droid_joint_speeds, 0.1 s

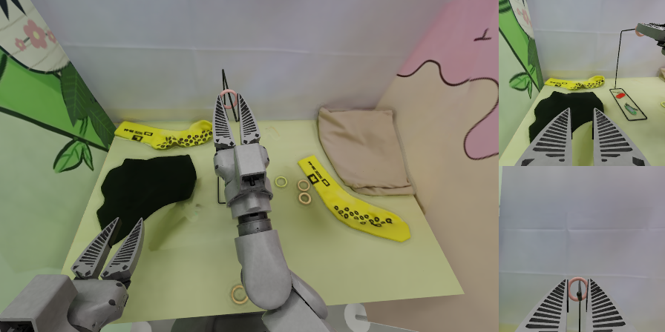R joints -49 -3 -38 -73 -4 27 -31, 634 36 286, 97 15 18, 15 -99 1, 32. L joints 102 0 -5 -130 -1 13 -7, 420 244 151, 91 -5 -41, -5 -100 0, 37. Base. Head 0 54. Camera 289 33 586, 53 -8 -85, -6 -100 6

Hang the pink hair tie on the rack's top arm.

[0.14, 0.06, 0.01, 0.22, 0.04, 0.08, 0.03, 0.82, 0.00, 0.00, 0.00, 0.00, 0.00, 0.00, 0.00, 0.69, 0.000, 0.000, 0.00, 0.00, 0.00]
